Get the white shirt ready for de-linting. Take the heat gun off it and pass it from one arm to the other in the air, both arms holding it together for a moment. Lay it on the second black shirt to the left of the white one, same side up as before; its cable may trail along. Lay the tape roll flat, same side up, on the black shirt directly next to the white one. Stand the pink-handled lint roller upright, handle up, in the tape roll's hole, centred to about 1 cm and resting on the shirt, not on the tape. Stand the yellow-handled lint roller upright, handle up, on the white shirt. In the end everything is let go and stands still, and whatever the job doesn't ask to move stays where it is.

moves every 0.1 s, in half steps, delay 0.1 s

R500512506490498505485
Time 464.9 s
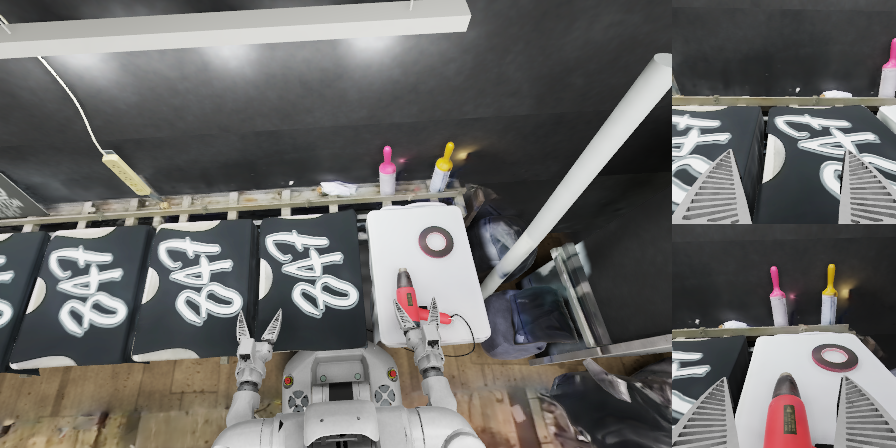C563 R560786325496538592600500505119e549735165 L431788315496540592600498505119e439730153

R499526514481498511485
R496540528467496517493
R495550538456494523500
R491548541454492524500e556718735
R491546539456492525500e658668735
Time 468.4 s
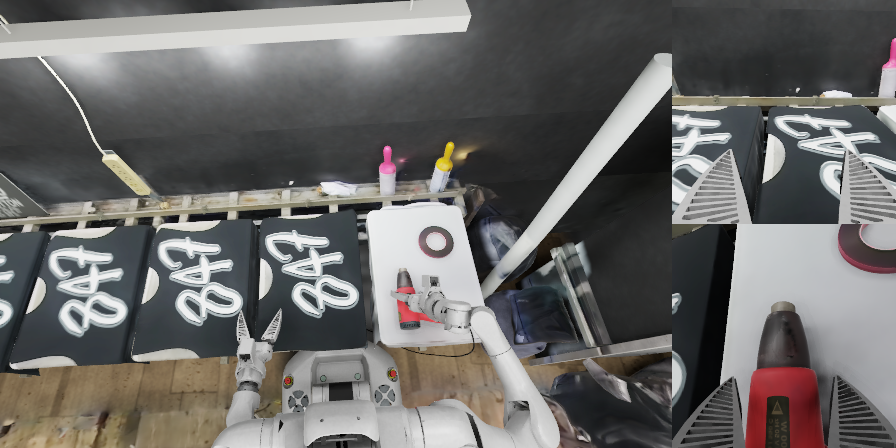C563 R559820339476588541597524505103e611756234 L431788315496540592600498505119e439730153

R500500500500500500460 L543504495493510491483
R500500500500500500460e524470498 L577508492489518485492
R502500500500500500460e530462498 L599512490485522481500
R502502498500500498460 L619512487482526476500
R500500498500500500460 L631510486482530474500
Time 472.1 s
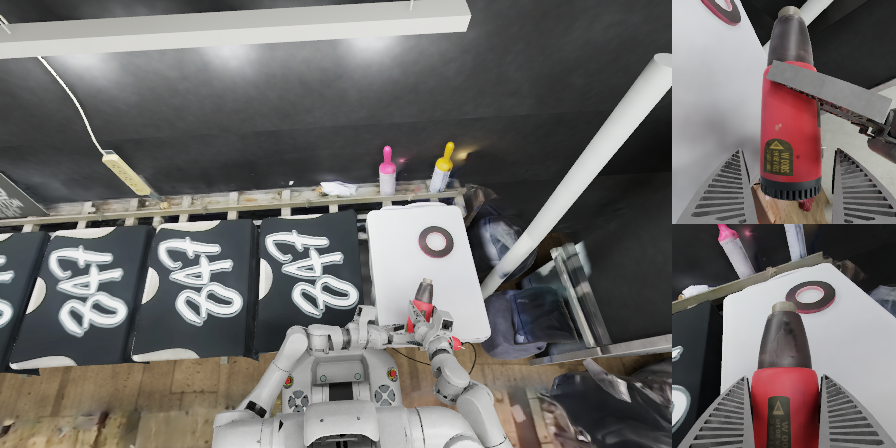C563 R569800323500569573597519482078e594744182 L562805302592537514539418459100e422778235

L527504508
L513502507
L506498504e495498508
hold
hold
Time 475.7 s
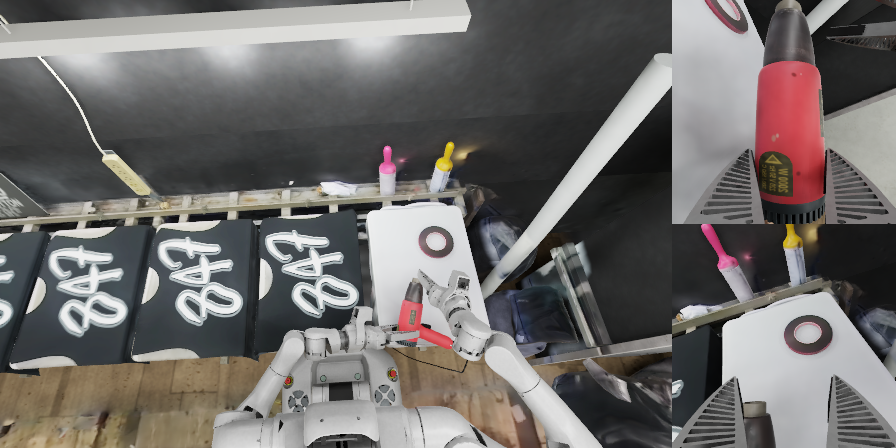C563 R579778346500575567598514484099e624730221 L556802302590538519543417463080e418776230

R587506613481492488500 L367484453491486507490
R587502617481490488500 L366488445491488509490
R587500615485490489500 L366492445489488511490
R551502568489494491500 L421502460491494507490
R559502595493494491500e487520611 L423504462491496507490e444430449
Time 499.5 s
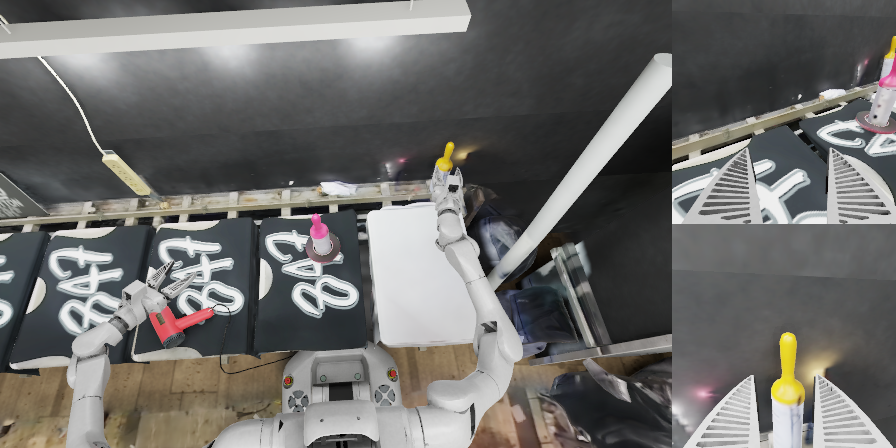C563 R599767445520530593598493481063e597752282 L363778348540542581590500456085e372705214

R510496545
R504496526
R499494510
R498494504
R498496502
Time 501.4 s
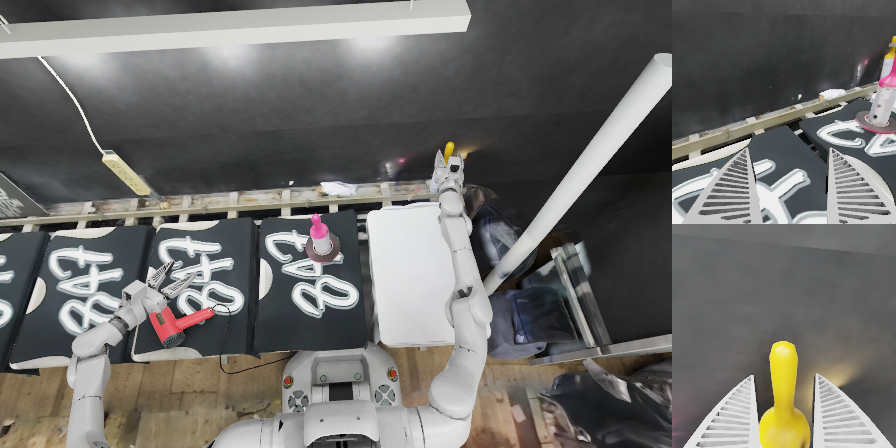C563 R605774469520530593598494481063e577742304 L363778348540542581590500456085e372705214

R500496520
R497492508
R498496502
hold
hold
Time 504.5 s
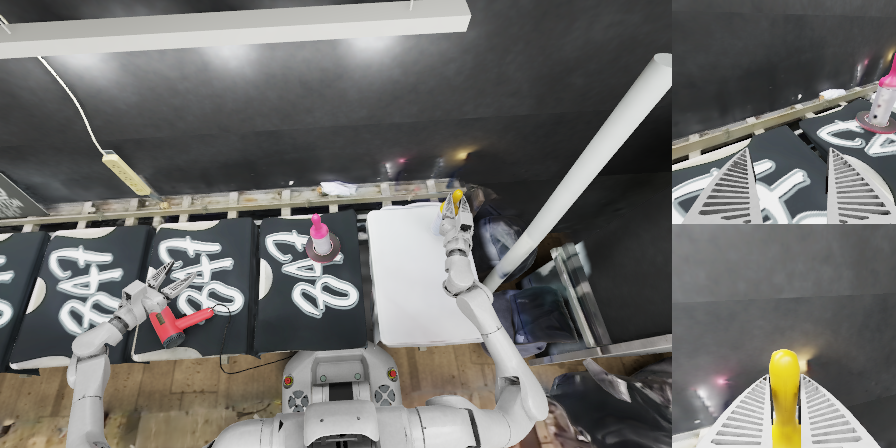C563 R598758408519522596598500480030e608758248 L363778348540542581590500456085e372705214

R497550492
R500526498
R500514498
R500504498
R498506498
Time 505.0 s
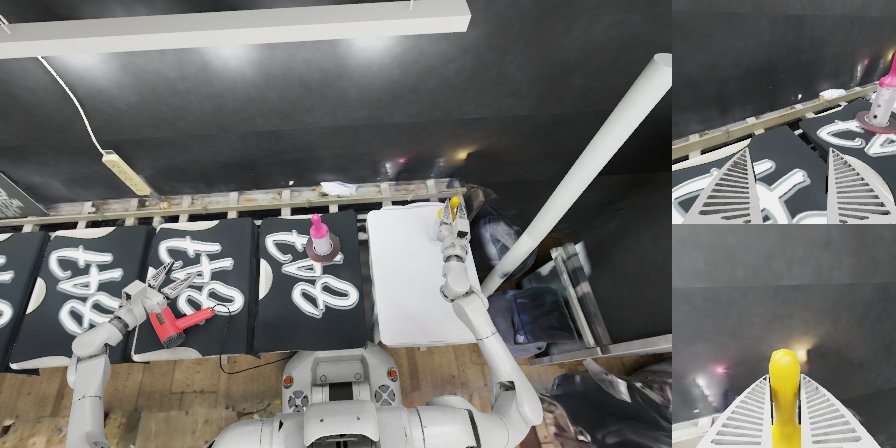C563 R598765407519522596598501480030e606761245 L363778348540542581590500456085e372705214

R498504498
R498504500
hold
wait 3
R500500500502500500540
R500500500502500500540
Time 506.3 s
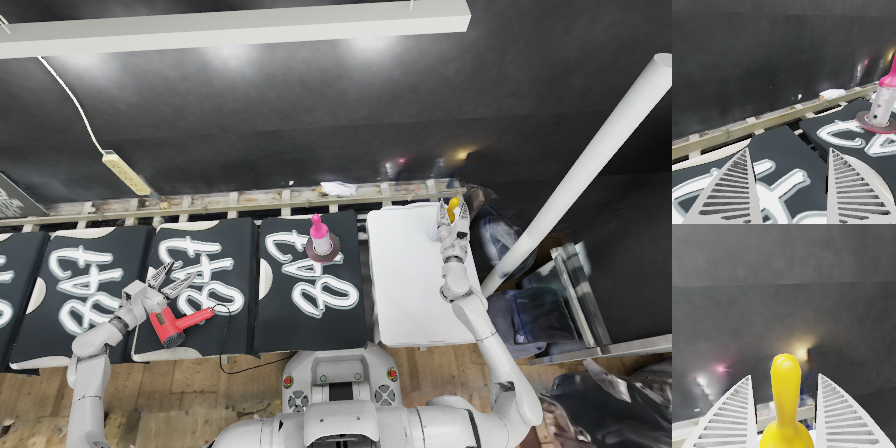C563 R598766407519522596598501481069e606762245 L363778348540542581590500456085e372705214

hold
R497492482
R495484463
R489476435
R483476414
R479482412
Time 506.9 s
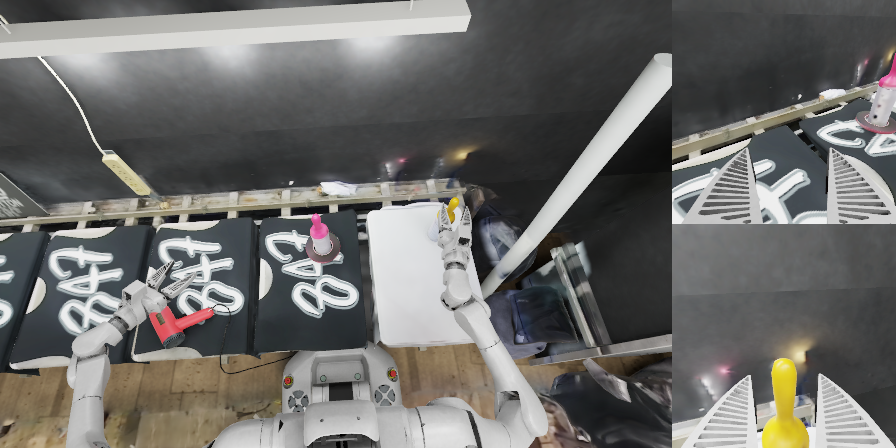C563 R597760398519521596598501480069e607760238 L363778348540542581590500456085e372705214

R480490420
R489494441e488506451
R491498457e483510463
R498498478
R503496492
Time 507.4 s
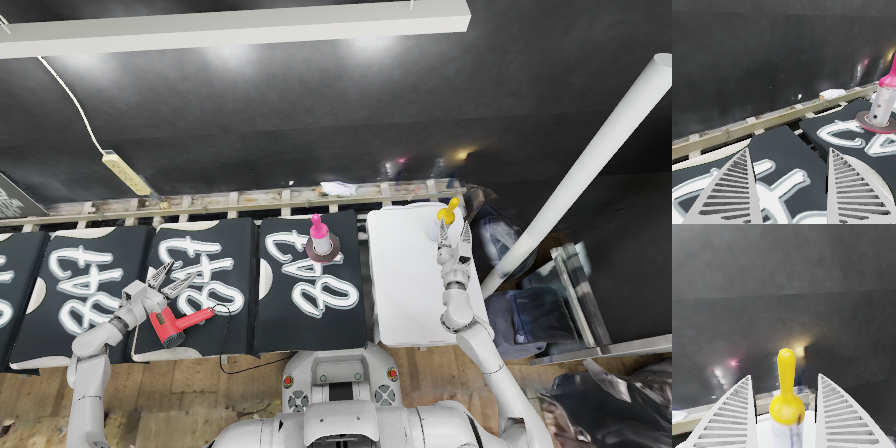C563 R593757383518523596598501481069e607760226 L363778348540542581590500456085e372705214

R506496500
R504496500
R504496500
R504496500
R504498500
R502498500
hold
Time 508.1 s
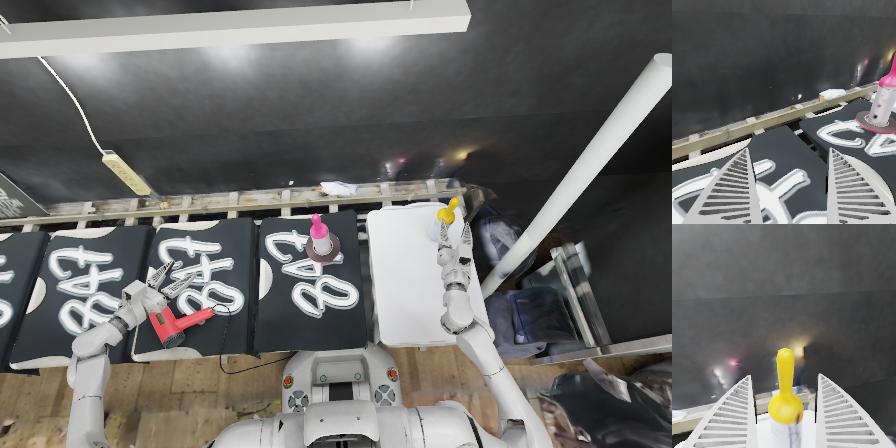C563 R593757383519523596598501481069e607760225 L363778348540542581590500456085e372705214

hold
hold
hold
hold
hold
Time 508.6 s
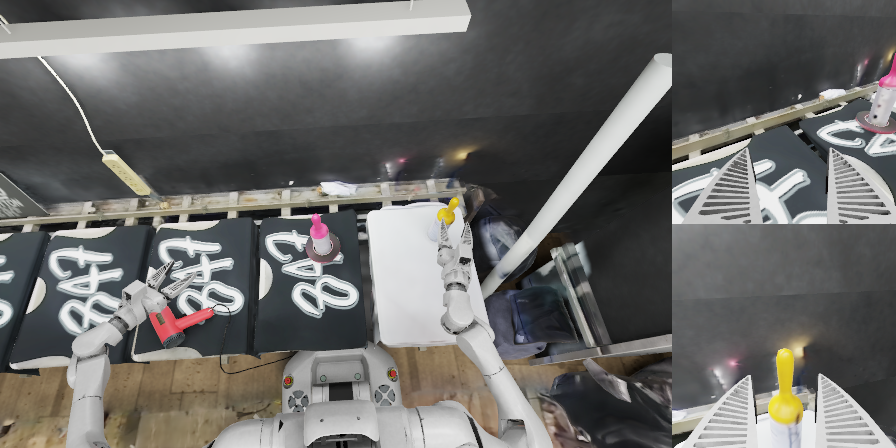C563 R593757383519523596598501481069e607760225 L363778348540542581590500456085e372705214

hold
hold
hold
hold
hold
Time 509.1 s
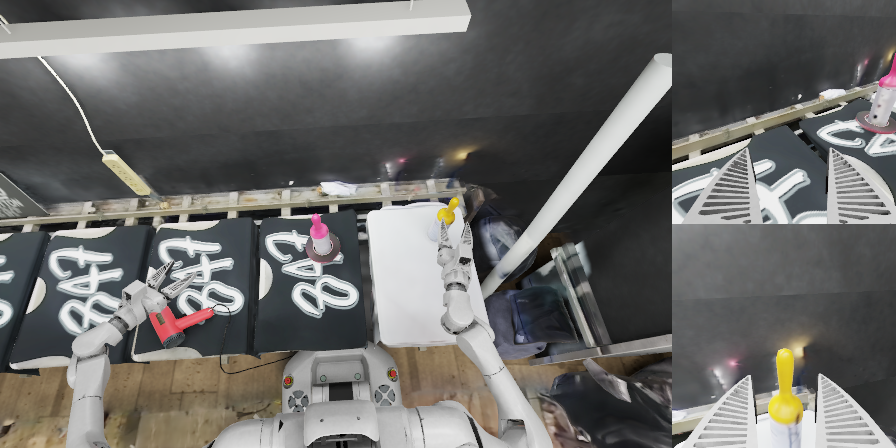C563 R593757383519523596598501481069e607760225 L363778348540542581590500456085e372705214

hold
hold
hold
hold
hold
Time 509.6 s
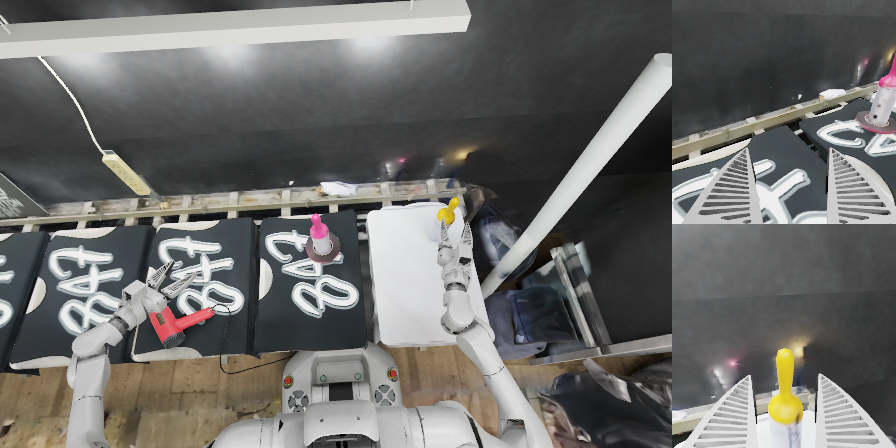C563 R593757383519523596598501481069e607760225 L363778348540542581590500456085e372705214

done
